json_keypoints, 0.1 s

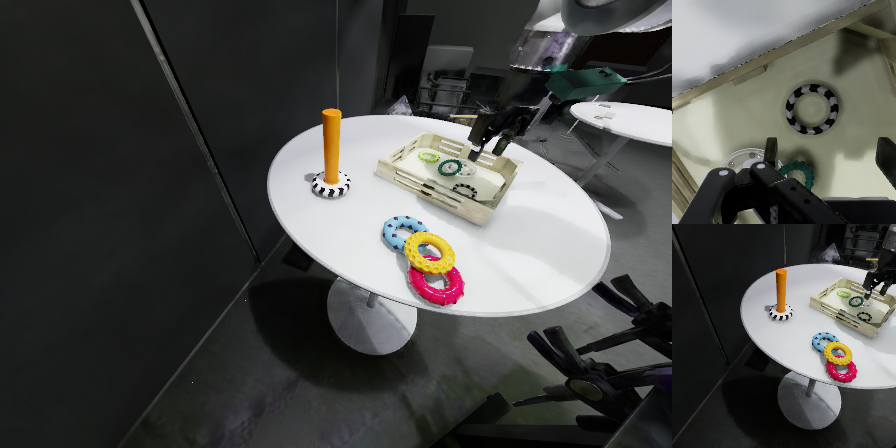R 611 -13 109, 0 0 -100, 5 100 0, 74. Camera 346 496 346, 62 -30 -72, -42 -91 2
{"arm": {"points": [611.1, -13.7, 228.8, 608.4, -60.4, 108.6, 612.8, 33.8, 108.9]}}

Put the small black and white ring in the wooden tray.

{"arm": {"points": [613.5, -13.3, 227.1, 611.0, -60.1, 107.0, 615.5, 34.2, 107.2]}}
